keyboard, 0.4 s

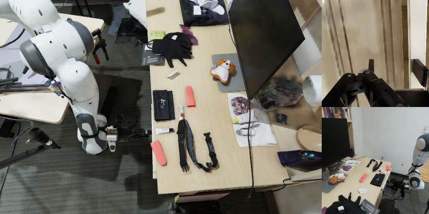R -59 1030 360, 96 27 10, 28 -96 -10, 60. Camera 919, 0 89 45, 100 0 0

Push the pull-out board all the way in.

> d40 f2 k2 l5
